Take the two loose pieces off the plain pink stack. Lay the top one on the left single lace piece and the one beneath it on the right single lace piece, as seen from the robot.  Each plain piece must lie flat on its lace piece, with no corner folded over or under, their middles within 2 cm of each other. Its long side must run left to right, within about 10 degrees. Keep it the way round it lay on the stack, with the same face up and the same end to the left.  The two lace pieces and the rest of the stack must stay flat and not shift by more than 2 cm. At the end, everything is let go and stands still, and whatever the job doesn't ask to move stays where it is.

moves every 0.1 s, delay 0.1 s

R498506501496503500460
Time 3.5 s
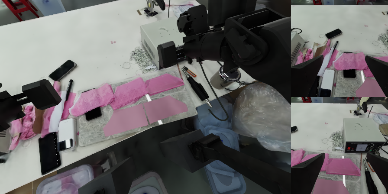C565 R525567329471563572592498539086 L419568285472565570593500538086

R496511501493506500460
R492524503488511500460
R488533504485514500473
R483547506481517500494
R480555507479518500500
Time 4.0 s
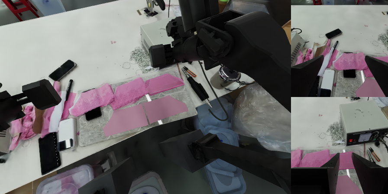C565 R521578330482576563597503524023 L419568285472565570593500538086

R478561507477519500500
R478561507477520500500
R480556506478520500500
R480552506478519500500
R484542505480517500500
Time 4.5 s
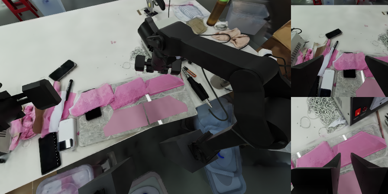C565 R511607333500595532599505487020 L419568285472565570593500538086

R487534504482515500500
R491522503487512500500
R494515502490510500500
R497506501495505500500
hold
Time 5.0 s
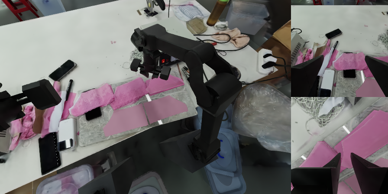C565 R506621334504600507594498466020 L419568285472565571593500538086

hold
hold
R500505502
R499509502
R499517502
R499520502500499500500
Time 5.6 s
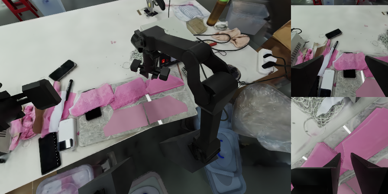C565 R505624335504600506594498465020 L419568285472565571593500538086

R500519501
R499515501
R500510501
R500507500
R500503500501500500480
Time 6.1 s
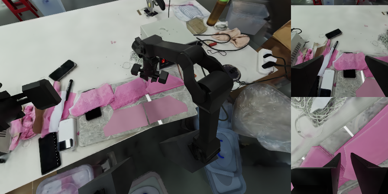C565 R505631335504600506594498466020 L419568285472565571593500538086

R500501500501500501480
R500500500500500501492
R499499500500500500494
R499499500500500500494
R500500500500500500494
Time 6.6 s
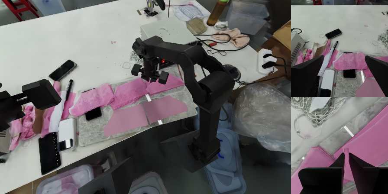C565 R505632335504600507594499466006 L419568285472565571593500538086

hold
hold
hold
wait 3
R500494497
R499489493
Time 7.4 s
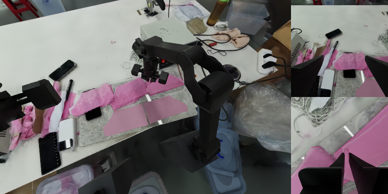C565 R505632335504600506594499466006 L419568285472565571593500538086

R499485479
R501484467
R502490452500500501494
R501494444501500502494
R492499443501501504494
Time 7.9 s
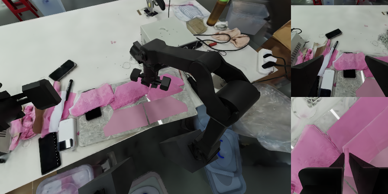C565 R506625320503600507594499467006 L419568285472565571593500538086

R481500445502501505494
R466501454502501506494
R456502462502500506494
R449501471503501507494
R446502475503501507494
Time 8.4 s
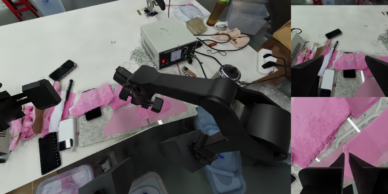C565 R491626296495599511594508466006 L419568285472565571593500538086

R445502478503501507494
R445504479502501506494
R450506481502501506494
R455506483502501505494
R465506488502501504494
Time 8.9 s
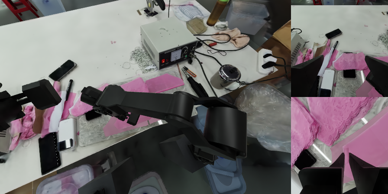C565 R465628286485598515592520465006 L419568285472565571593500538086

R471506490501500503494
R480505493
R486503496
R494501499
hold
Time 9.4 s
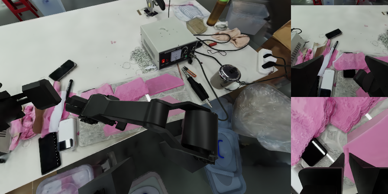C565 R454631282482597517591523466006 L419568285472565571593500538086

hold
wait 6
R500500499500500501516
R500500499500500500516
R504494502500501500514
R506487503
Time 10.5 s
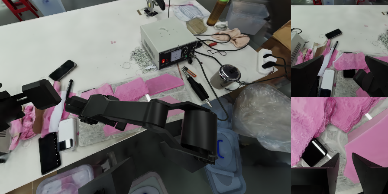C565 R454631282482597517591523465023 L419568285472565571593500538086

R518481511500502500506
R528476517499503499507
R545483526497507498500
R555491531496510498500
R560498534496515498500
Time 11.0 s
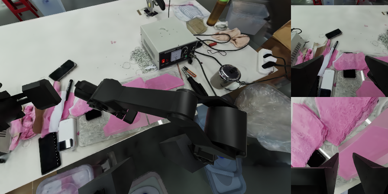C565 R468622290484597516588521458028 L419568285472565571593500538086

R560500534495516498500
R561501534494518497500
R561501535494520497500
R561501534494520497500
R561501534494521497500
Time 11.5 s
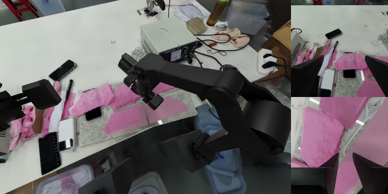C565 R498621308493599511571513431028 L419568285472565571593500538086

R557501533494520497500
R554501532494519497500
R545501526494516498500
R538501520495515498500
R524501513497512498500
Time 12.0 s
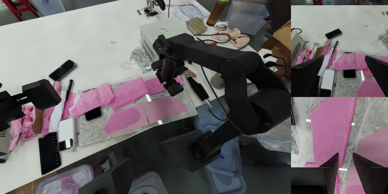C565 R524621323499600502545502411028 L419568285472565571593500538086

R516501509497509499500
R507500504498504500500
R503501501
hold
hold
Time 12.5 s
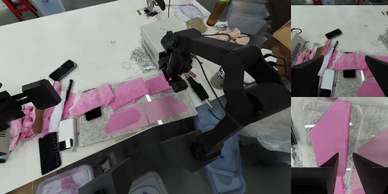C565 R530621326501600498536498407028 L419568285472565571593500538086

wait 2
R500505500
R500510500500501500500
R500517499
R500521499500501499500
R501518500
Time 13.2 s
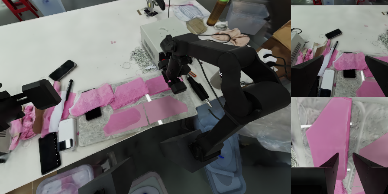C565 R530626325501600498536498407028 L419568285472565571593500538086

R501515500
R500510500500501500500
R500507500
R500504500500500500471
R500501500500500500471
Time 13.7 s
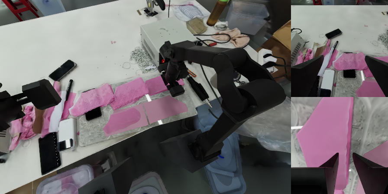C565 R530632325501600498534498406021 L419568285472565571593500538086

R500500499500500500486
R500500500500500500494
R500500500500500500494
R500500500500500500494
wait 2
R502496498
R504492496
R510488485
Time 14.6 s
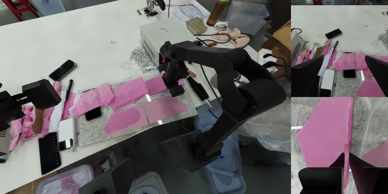C565 R530631325501600498534498406006 L419568285472565571593500538086

R514487475
R517492461
R518497453
R514502449
R509504449
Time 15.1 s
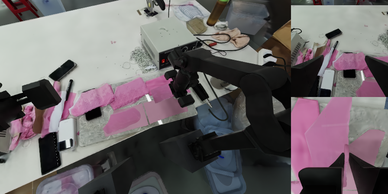C565 R537627308501600498534498406006 L419568285472565571593500538086

R497507457
R487509464
R482508475
R484508481
R489505489
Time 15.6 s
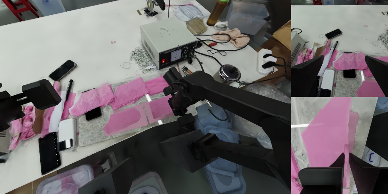C565 R534630290501600498534498406006 L419568285472565571593500538086

R493504492
R497502496
R498501499
hold
hold
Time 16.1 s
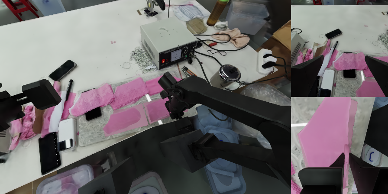C565 R531631288501600498534498406006 L419568285472565571593500538086

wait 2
R500500500500501500516
R501499499500501500516
R500493500500500500514
R501487500
R503474503501500500540
R508463505501501500540
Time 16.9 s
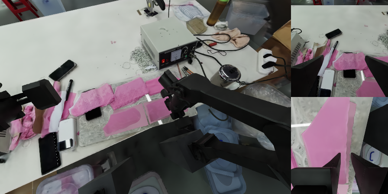C565 R531628288501600499533499406028 L419568285472565571593500538086

R518456512500500500540
R527454517500500501529
R529462517500500500515
R526470515
R518481510
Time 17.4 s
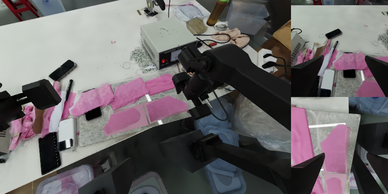C565 R542608295501600499533498406086 L419568285472565571593500538086

R512488508
R505495503
R502498501
hold
hold
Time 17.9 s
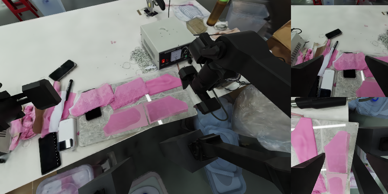C565 R546604297501600498533498406085 L419568285472565571593500538086

hold
hold
hold
hold
hold
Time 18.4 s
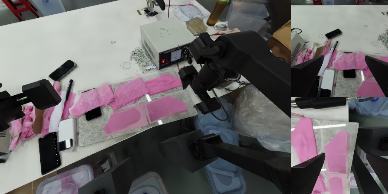C565 R546604297501600499533498406085 L419568285472565571593500538086

hold
hold
hold
hold
hold
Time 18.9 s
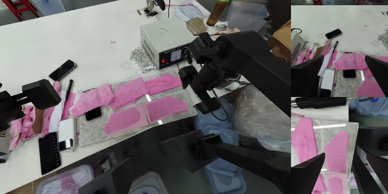C565 R546604297501600499533498406085 L419568285472565571593500538086

done
